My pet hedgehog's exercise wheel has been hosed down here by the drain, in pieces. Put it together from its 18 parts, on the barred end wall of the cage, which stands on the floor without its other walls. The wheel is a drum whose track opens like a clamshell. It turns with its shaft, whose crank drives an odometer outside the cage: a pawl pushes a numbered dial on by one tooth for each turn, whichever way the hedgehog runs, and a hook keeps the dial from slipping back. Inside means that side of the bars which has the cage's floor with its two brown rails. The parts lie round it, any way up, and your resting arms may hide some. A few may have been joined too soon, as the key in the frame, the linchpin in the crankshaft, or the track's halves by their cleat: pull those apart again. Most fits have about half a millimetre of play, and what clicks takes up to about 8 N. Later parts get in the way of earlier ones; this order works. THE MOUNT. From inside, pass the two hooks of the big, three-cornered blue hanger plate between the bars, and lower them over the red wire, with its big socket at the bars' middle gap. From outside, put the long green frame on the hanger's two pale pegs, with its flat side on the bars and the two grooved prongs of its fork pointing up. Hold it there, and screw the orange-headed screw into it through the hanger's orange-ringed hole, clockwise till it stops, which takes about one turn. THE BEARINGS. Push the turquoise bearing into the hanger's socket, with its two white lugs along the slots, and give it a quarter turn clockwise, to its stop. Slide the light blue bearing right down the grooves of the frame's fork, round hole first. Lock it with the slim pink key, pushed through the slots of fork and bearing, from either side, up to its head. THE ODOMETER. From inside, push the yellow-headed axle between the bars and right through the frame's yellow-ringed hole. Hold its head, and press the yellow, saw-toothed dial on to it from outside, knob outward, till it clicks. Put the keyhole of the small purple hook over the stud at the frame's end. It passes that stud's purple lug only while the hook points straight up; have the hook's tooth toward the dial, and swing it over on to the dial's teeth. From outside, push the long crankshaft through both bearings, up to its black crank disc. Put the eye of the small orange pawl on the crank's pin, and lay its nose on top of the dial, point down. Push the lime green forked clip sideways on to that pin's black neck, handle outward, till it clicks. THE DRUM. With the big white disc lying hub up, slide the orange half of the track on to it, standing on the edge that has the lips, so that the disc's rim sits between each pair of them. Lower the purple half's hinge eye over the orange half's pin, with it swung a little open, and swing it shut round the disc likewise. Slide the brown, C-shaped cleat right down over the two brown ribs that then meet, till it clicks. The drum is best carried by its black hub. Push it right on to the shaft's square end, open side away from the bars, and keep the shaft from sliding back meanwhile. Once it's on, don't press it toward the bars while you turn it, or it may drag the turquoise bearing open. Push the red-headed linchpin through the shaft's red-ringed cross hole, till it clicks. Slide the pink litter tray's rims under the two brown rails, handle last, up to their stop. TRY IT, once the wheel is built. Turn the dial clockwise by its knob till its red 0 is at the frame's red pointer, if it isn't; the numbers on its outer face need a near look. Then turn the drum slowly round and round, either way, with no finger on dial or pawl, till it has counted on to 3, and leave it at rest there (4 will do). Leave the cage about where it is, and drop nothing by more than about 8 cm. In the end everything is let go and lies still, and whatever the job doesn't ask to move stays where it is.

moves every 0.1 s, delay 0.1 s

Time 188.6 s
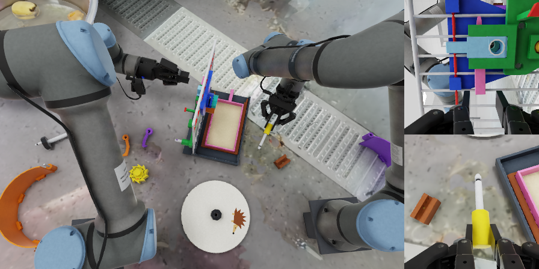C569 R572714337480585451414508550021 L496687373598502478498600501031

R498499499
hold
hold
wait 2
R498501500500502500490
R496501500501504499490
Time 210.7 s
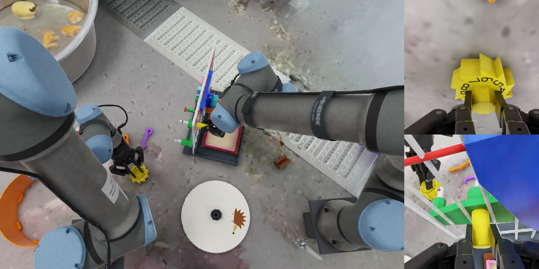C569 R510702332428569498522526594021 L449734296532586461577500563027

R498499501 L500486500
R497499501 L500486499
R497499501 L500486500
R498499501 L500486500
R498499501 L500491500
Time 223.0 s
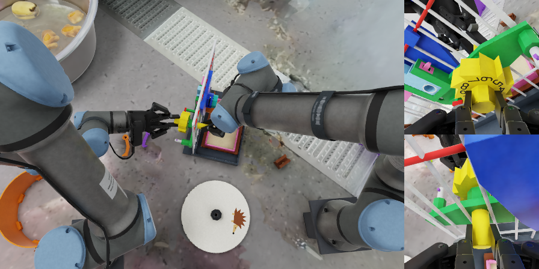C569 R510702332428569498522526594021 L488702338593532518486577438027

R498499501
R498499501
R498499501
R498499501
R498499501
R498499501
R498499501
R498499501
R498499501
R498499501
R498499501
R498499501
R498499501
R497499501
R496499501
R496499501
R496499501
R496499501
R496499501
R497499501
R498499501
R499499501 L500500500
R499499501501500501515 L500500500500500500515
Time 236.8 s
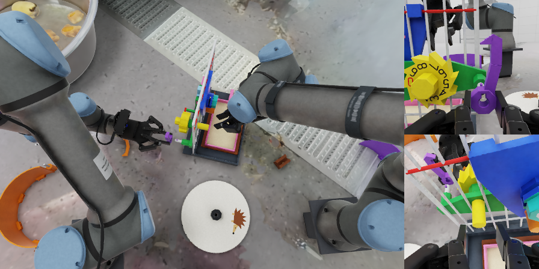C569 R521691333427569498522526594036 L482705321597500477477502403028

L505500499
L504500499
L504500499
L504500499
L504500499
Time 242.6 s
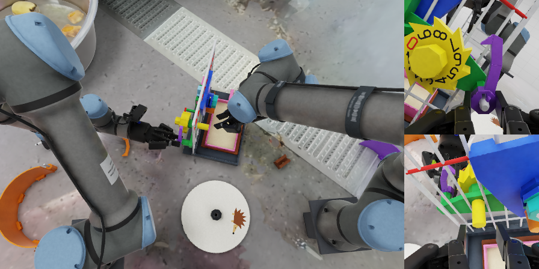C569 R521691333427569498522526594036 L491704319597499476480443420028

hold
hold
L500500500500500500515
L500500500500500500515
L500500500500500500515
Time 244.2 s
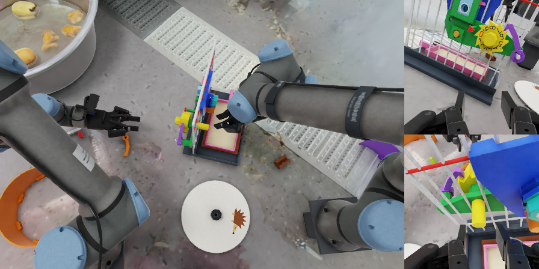C569 R521691333427569498522526594036 L439713341597524504511470405043

L373515509513486519500
L384513507512486517500
L387511494508487518500
L385509482506487519500
L397508484506488517500
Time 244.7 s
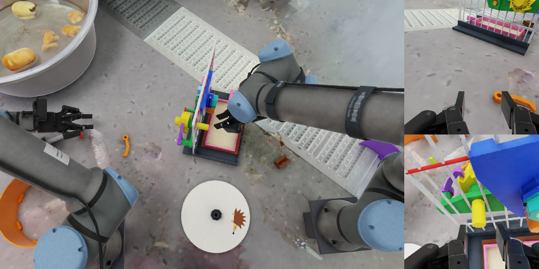C569 R521691333427569498522526594036 L389719340584547527535490407043

L416505478504491514500
L430503477502492512500
L427502475502492512500
L468500487500496505500
L491500497
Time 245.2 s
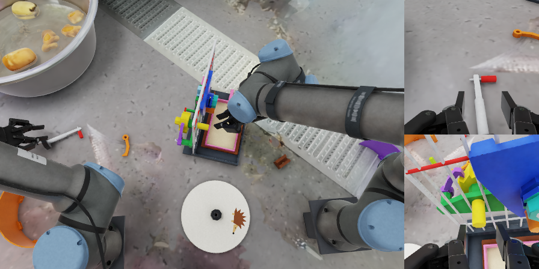C569 R521691333427569498522526594036 L359720331571559538546501411043

hold
hold
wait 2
L484511491500498501500
L457532473498494502500
L446541464497492503500
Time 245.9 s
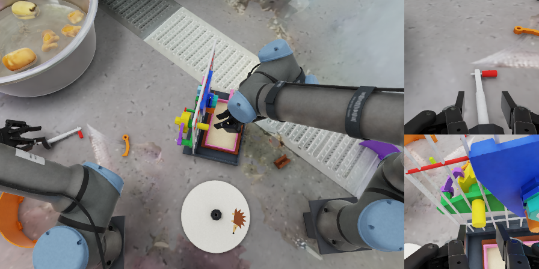C569 R521691333427569498522526594036 L354724327569560539549501413043

L464528475497495502500
L489508492
hold
hold
hold
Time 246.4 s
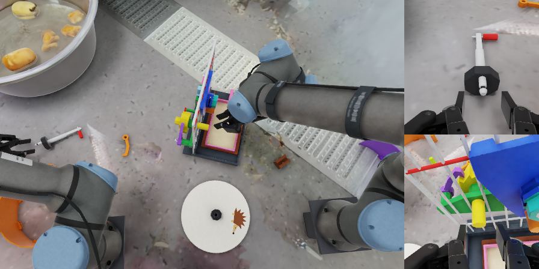C569 R521691333427569498522526594036 L345731321567562541553499415043

L503501502500500500529
L505503503500500500529
L508505504500500500528
L510506505501500500516
L511506505500500500505
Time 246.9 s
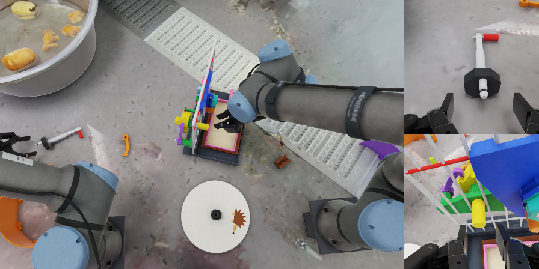C569 R521691333427569498522526594036 L347732322566563541553500415072

L511506505
L510506505
L510507505
L509508505
L508508505
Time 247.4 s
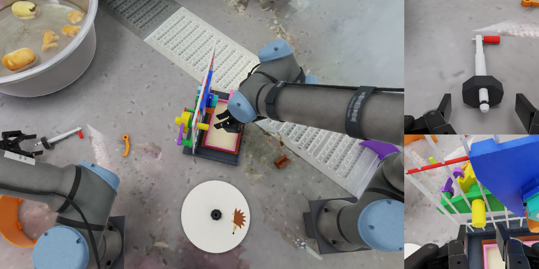C569 R521691333427569498522526594036 L351735325566563541552500415072

L508508504
L508507504
L506505503
L504502502
hold
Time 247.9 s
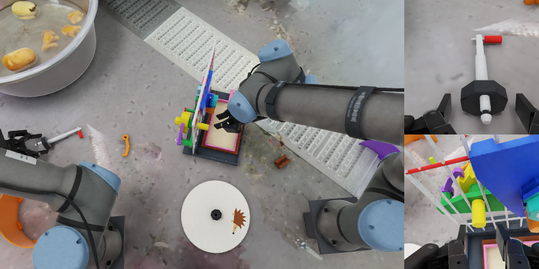C569 R521691333427569498522526594036 L353737326566563541552499415072

L501500500501500500460
L500500500501500500460
L500500500500500500460
L500501499500500500460
L500501499500500500460
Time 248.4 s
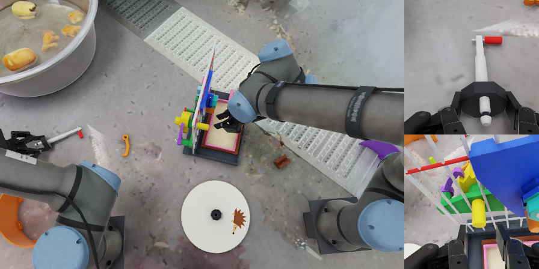C569 R521691333427569498522526594036 L354737326566563541553500415051

L500501500500500500460
L500500500500500500460
hold
hold
hold
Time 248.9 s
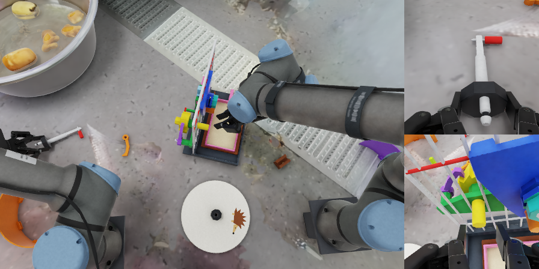C569 R521691333427569498522526594036 L354737326566563541553500415051

hold
L500496500
L500491500
L500486500
L500485500
L500485500
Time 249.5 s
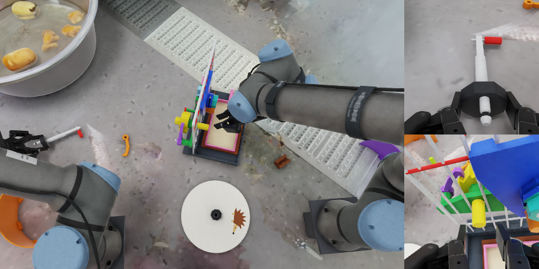C569 R521691333427569498522526594036 L354734326567562541552500415051

L500485500
L500490500
L500495500
hold
hold
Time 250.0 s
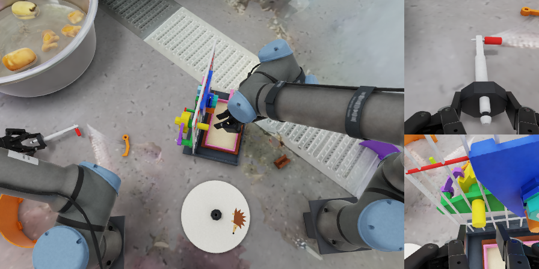C569 R521691333427569498522526594036 L354730326566563541552500415051

L507495506500502500490
L529485521500506499490
L560471540501511499490
L591459553502516498490
L612452552502519498490
L621452543502520497490
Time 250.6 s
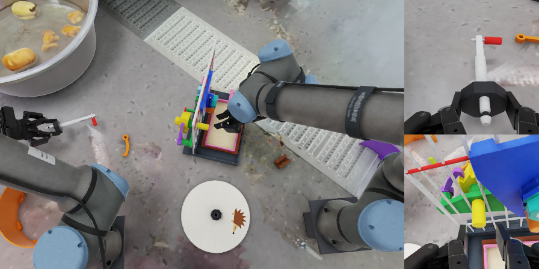C569 R521691333427569498522526594036 L381717343574560529536501407051

L618456529502519497490
L599465516501516498490
L566477506501510499490
L530489502500504499490
L508497501
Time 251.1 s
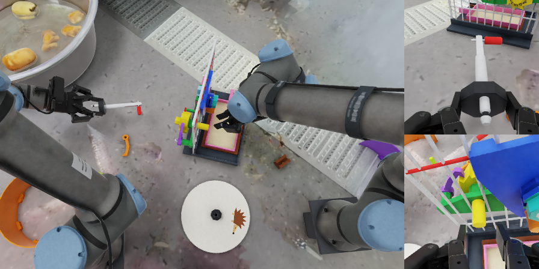C569 R521691333427569498522526594036 L420703351580558514516502401051

hold
hold
hold
L503497511501501501490
L510488540505503503490
L527471580510506504490
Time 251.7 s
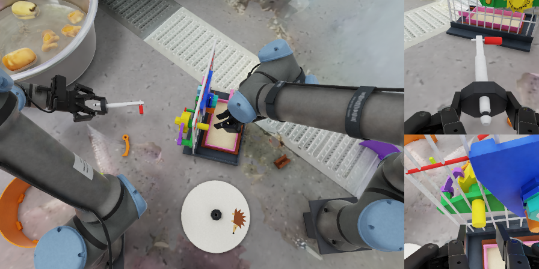C569 R521691333427569498522526594036 L421702355580558514515503401051

L555451615516508504490
L546462582511506502490
L572448585514508500490
L602431586516511497490
L594437577514510497490
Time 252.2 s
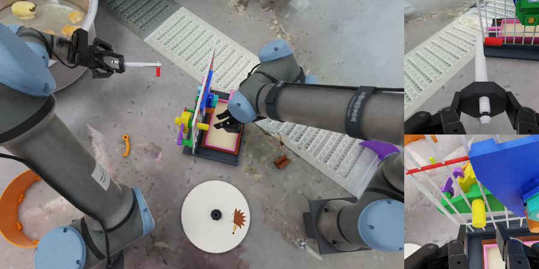C569 R521691333427569498522526594036 L449679398580557517502526403051

L605434557512511494490
L614429541512512493490
L603436535511511494490
L582451515508508494490
L553469506505505496490
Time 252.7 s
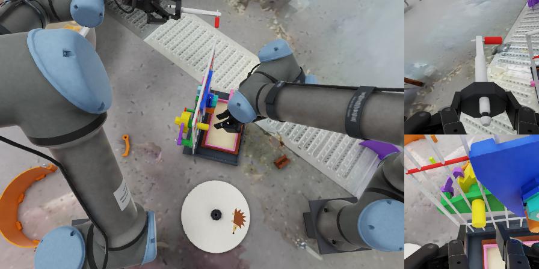C569 R521691333427569498522526594036 L490653417587548513490542410051

L546473506504505496490
L511493501
hold
hold
hold
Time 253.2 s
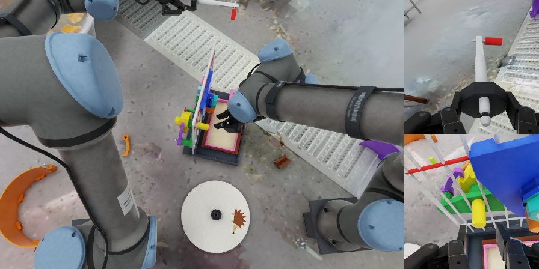C569 R521691333427569498522526594036 L502646419589545511488545412051

R503496503498504499500
R510488510493513497500
R517480517489522496500
R517481517490521497500
R510489510495511498500
R503496504499503499500
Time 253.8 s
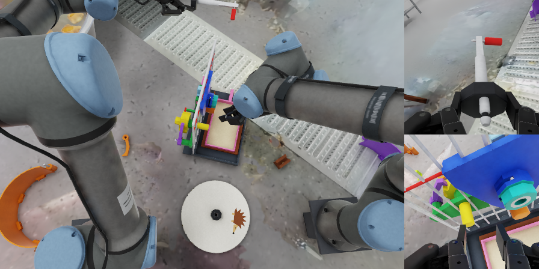C569 R526686338431572506544535583036 L502646419589544511488545412051

hold
hold
hold
R500497505500502501500
R499491520500508502500
R499480541499516504500
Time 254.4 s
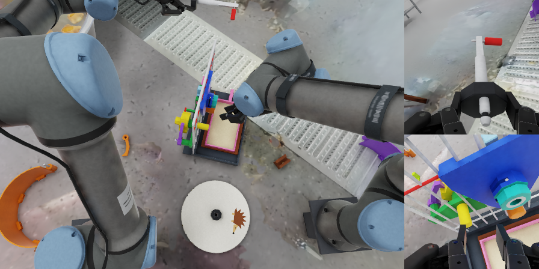C569 R526685340431572508546535582036 L502646419589544511488545412051

R500468562499524506500
R504458576498530509500
R510450585498534512500
R516443588498536515500
R522440585498535516500
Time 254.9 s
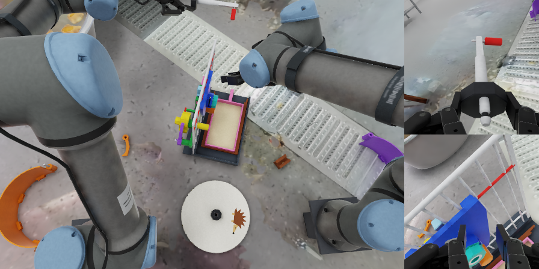C569 R528666372432563538571546553036 L502646419589544511488545412051

R525440577499532517500
R526446565499527516500
R524455550500522513500
R517470532499514508500
R508486514500506504500
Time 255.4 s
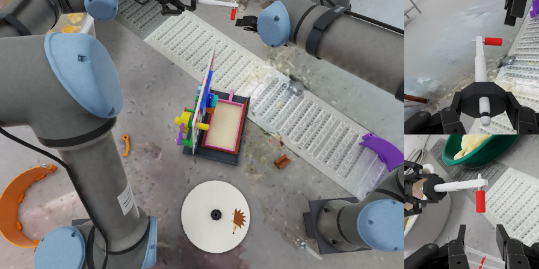C569 R538644400440549563575563522036 L502646419589544511488545412051

R502496504
hold
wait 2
R497503504501499499500
R494506507502499498500
R493506508502499498500
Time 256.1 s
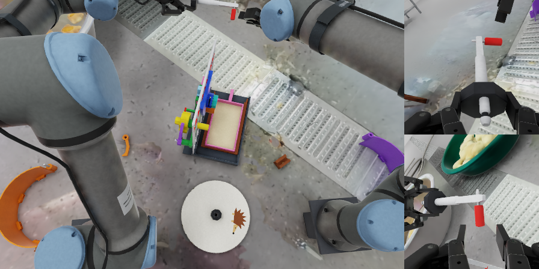C569 R538644402440549564575563522036 L502646419589544511488545412051

R494505507502499498500
R494505507502498498500
R493506507502498498500
R495504505
R495503505
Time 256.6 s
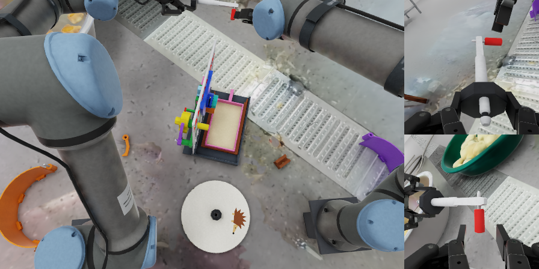C569 R535647404440549564576560526036 L502646419589544511488545412051

R495503505
R495504505
R495504505
R495504504
R495503505
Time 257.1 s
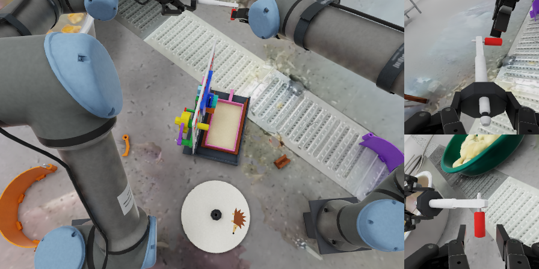C569 R533648406440549564576560526036 L502646419589544511488545412051

R496503504
R496502504
R497503503
R497502503
R497502503
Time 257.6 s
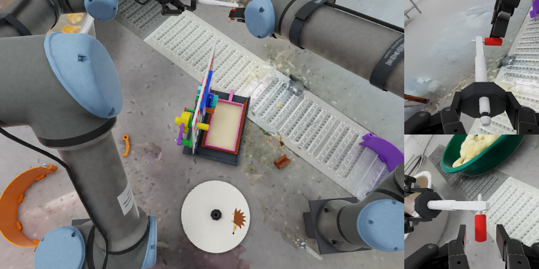C569 R532649408440549564576560526036 L502646419589544511488545412051

R497502503
R497502502
R498502502
R498500501
hold
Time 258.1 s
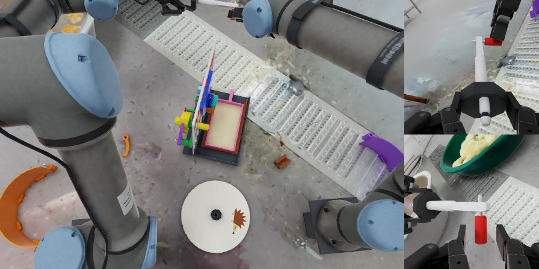C569 R531650408440549564576560526036 L502646419589544511488545412051

R499500500501500500464
R500500500501500500464
R500501500500500500464
R500499500500500500478
R500499500500500500486
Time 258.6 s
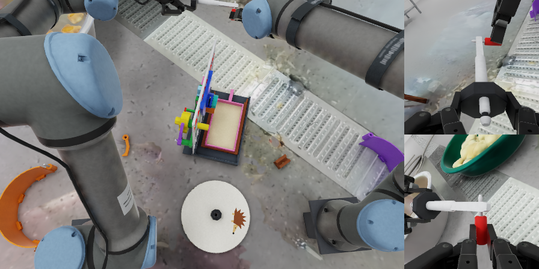C569 R531650408440548564576560526014 L502646419589544511488545412051

R500500501500500500486
R500500500500500500486
hold
hold
hold
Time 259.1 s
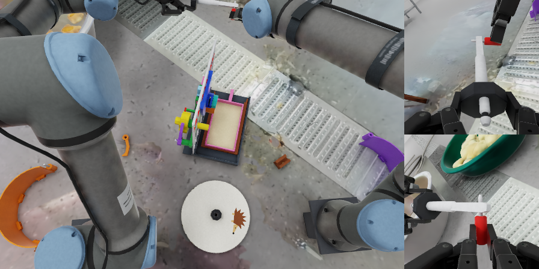C569 R531650409440548564576560526014 L501646419589544511488545412051

hold
R500501499
R500501498
R500501498
R500501497
R500502497
R499502497
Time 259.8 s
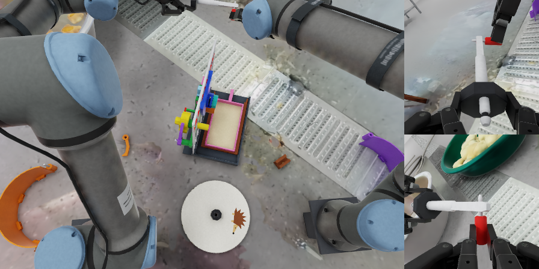C569 R531650408440548564576560526014 L501646419589545511488545412051

R499502497
R499502497
R499502497
hold
hold
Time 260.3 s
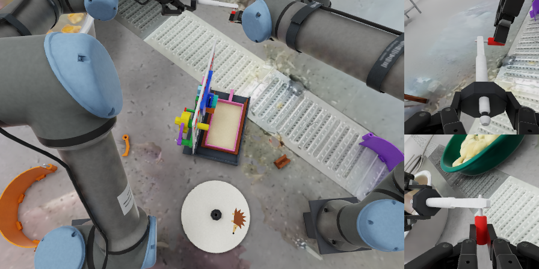C569 R531651407440548564576560526014 L501646419589545511488545412051

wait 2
R499501497
R499502495
R499502495
R500501496
R500501496
R499501496
